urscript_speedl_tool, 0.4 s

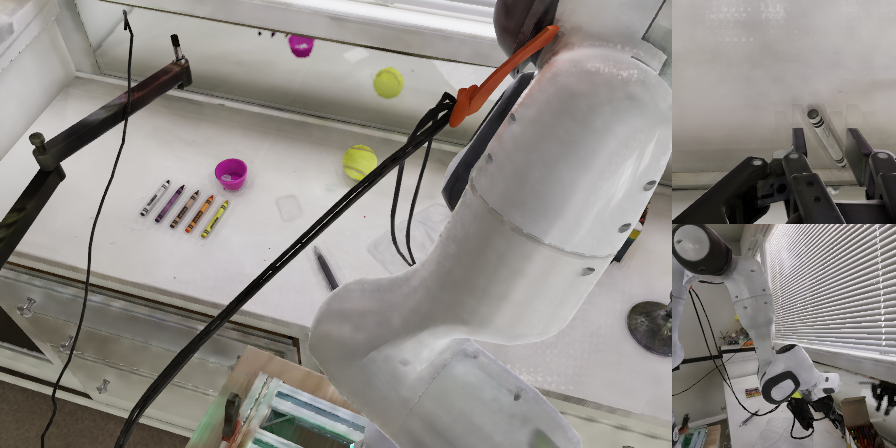R 349 809 700, 16 87 47, -94 0 33, 33. Camera 846, 0 79 61, 100 0 0

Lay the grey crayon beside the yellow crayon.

speedl(in_tool([0.001, 0.000, 0.022, 0.00, 0.00, 0.00]), a=5)
rq_move(159)
